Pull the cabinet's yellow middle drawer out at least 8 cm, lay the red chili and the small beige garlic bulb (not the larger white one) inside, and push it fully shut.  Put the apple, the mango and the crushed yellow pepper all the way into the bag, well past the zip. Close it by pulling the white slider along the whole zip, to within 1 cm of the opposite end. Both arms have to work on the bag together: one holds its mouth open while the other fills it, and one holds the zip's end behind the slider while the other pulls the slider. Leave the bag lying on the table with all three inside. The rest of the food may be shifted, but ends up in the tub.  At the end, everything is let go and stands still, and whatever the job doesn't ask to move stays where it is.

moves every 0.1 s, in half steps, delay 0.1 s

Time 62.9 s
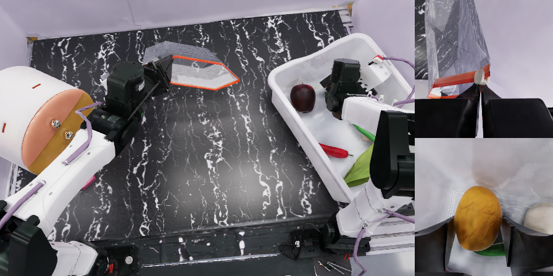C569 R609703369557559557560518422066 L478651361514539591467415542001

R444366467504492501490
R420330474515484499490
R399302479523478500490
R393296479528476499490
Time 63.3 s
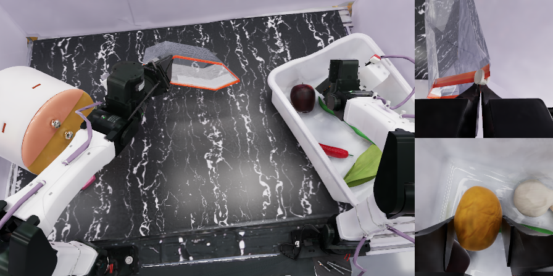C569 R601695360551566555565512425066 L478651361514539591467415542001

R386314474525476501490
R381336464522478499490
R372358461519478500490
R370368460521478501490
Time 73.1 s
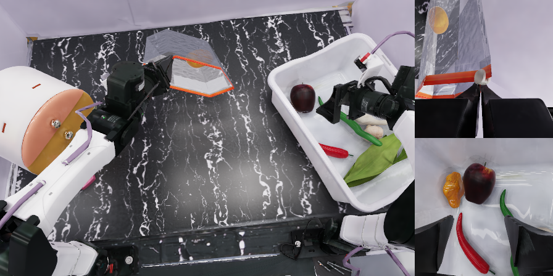C569 R588684348451560563586522546084 L478651361514539591467415542001

R484508492504490508500
R483508488499492508500
R482510485497492509500
R483512483497494509500
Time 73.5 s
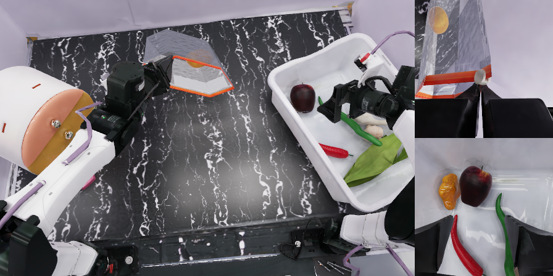C569 R589684350450558565585519549084 L478651361514539591467415542001

R485512484495494509500
R488510485495496507500
R494504494
R498502495
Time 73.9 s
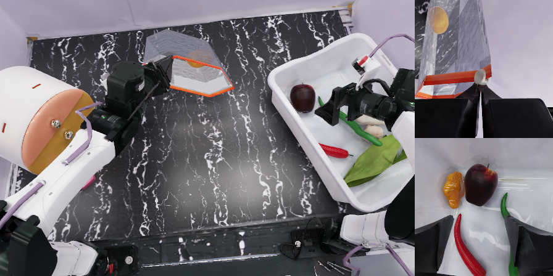C569 R587685348447557563583522551084 L478651361514539591467415542001

R499504496
R499504496
R499504496
R499504496
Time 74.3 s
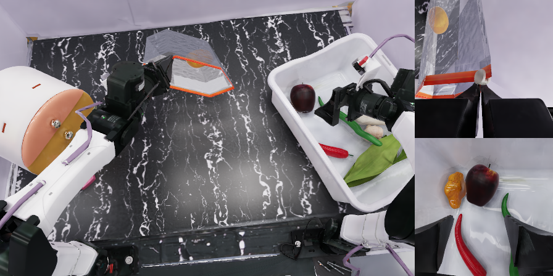C569 R587685348446556563583523551084 L478651361514539591467415542001

hold
hold
hold
hold
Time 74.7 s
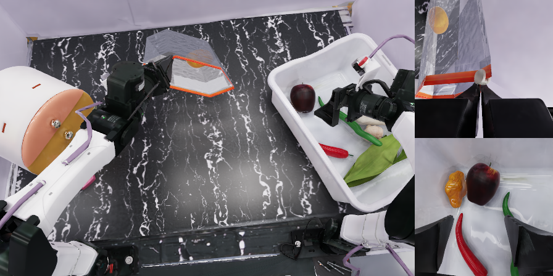C569 R587685348446557562583524551084 L478651361514539591467415542001

hold
R491514514
R482526526
R467542544500502500500
R460548558
R467536558505506498500
R474526561508508496500
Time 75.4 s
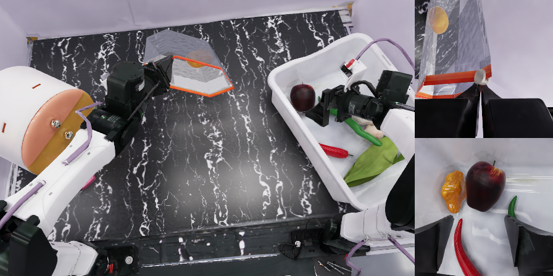C569 R582694350443558558581527551084 L478651361514539591467415542001

R481514559510510495500
R482510557510508495500
R482508551508506496500
R488504547508506496500
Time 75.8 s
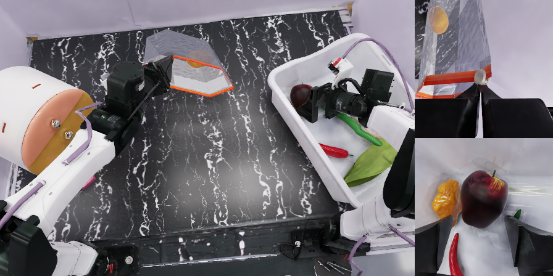C569 R578699355444559559582527550084 L478651361514539591467415542001

R490498545510506497500
R492490546512506496500
R492486546512506496500
R491488543510506495500
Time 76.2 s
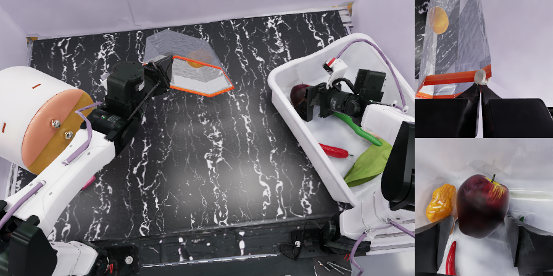C569 R576702357445559559582528550084 L478651361514539591467415542001

R490492541510504497500
R490494539508504496500
R492494533506504496500
R494492528505504498500
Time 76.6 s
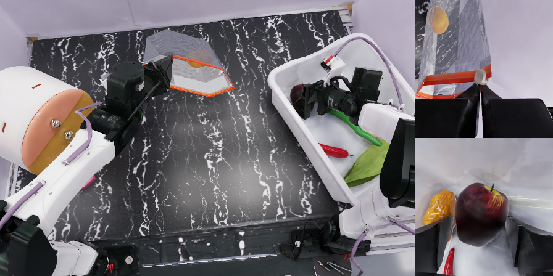C569 R575702360445558560582526550084 L478651361514539591467415542001

R496492524503506497500
R496492522503506497500
R496492522503504497500
R498492523503504497500
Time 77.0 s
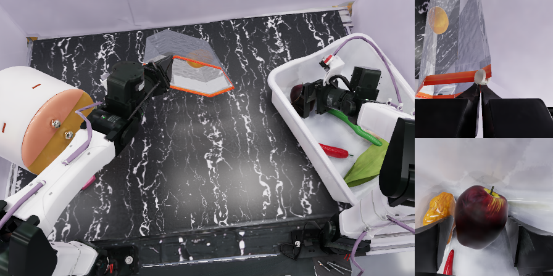C569 R575702361445558561583526550084 L478651361514539591467415542001

R499492521
R501492515
R501492509
R502492507
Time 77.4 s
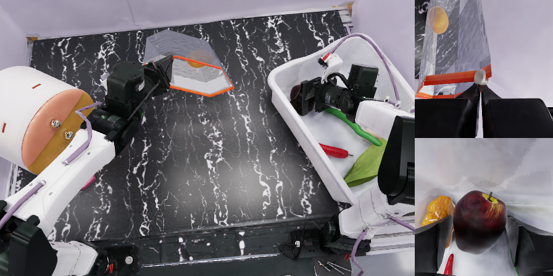C569 R574702362447558561584525549084 L478651361514539591467415542001

R502492507
R500492506
R501492504
R499494502
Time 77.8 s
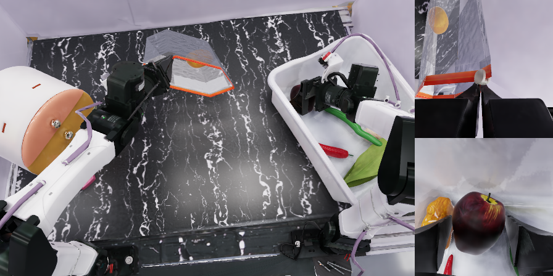C569 R574702363447558562584524548084 L478651361514539591467415542001

hold
hold
R500498500502500501460
R500498500502500501460
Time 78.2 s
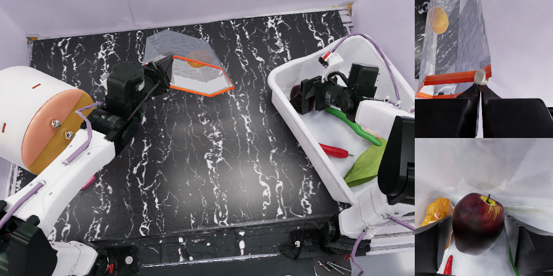C569 R575702363447558562584524549078 L478651361514539591467415542001

R498498499502500501460
R499498497500500500460
R499500497500500500460
R499500496499500502460
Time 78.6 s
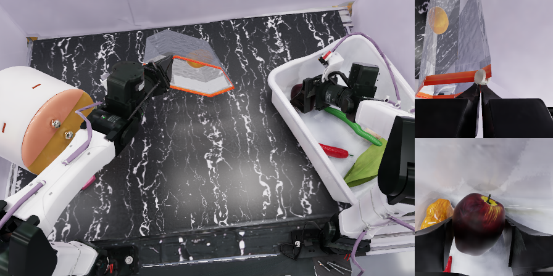C569 R575701364447557563584524549069 L478651361514539591467415542001

R505480487
R512462479
R516426467
R517398457
R505362449
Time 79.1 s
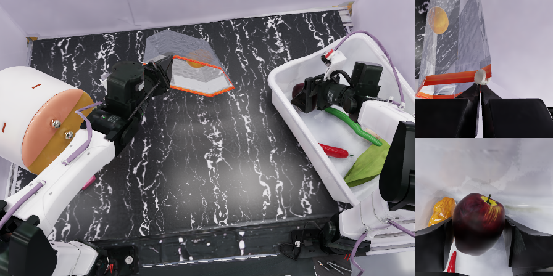C569 R575696362448557563584524548069 L478651361514539591467415542001

R489340447497502501490
R458336440
R434346434490504503490
R396386429485514505490
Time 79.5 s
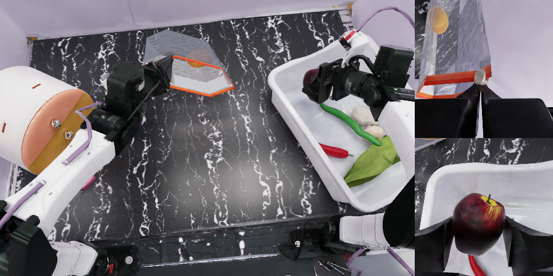C569 R574670358448553567585520549069 L478651361514539591467415542001

R372420429481526506490
R357454436481540506490
R358470452483552507490
R367482469487562506490
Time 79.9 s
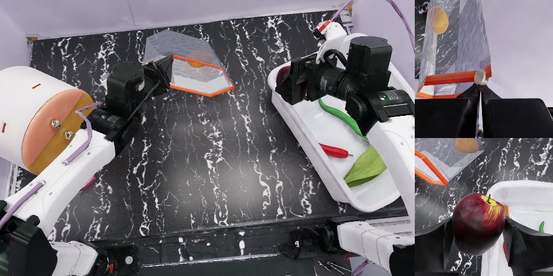C569 R548655347448553567585523548069 L478651361514539591467415542001

R373486482492568506490
R377484492497570503490
R375490500499570504490
R390498503497568501490
